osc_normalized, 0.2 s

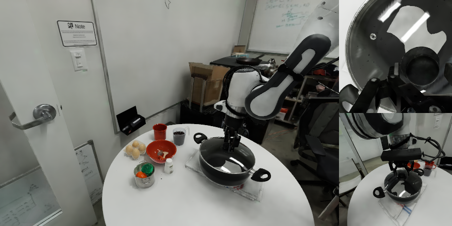R 587 -118 158, 0 0 -100, -60 80 0, 67. Camera 446 515 627, 53 -71 -46, -80 -61 1

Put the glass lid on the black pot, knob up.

[0.000, -0.001, 0.021, 0.000, 0.000, 0.000, -0.51]
